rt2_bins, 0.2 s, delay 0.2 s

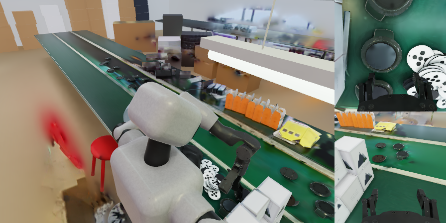R 259 -443 225, 90 34 -28, 35 -94 -1, 72. L 365 -49 62, -13 2 -99, -16 99 4, 71. Camera -211 -349 868, 50 70 -52, 81 -58 0

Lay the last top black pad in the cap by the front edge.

0 128 128 128 128 128 128 0 141 145 127 131 135 137 0
